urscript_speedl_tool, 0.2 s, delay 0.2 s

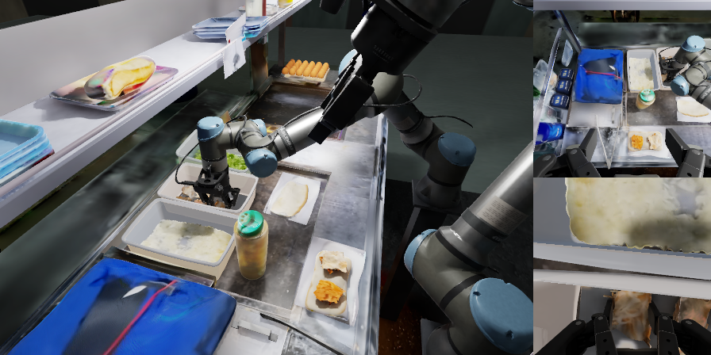R -152 728 779, 0 100 -5, -98 1 18, 48. L 77 215 411, -46 87 16, 31 -2 95, 88. Camera 740, 0 60 80, 100 0 0

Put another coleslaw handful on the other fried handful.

speedl(in_tool([-0.019, -0.111, -0.189, -0.37, -0.13, 0.24]), a=5) # right
rq_move(168) # right
speedl(in_tool([0.000, 0.000, 0.000, 0.00, 0.00, 0.00]), a=5) # left
rq_move(0) # left
